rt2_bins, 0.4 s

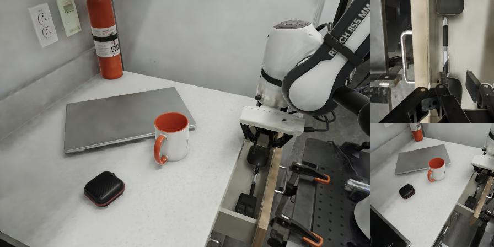R 318 -76 160, 0 0 -100, 100 5 0, 27. Camera 279 499 667, 34 -71 -61, -90 -43 0

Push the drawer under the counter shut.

0 127 131 158 130 130 138 174
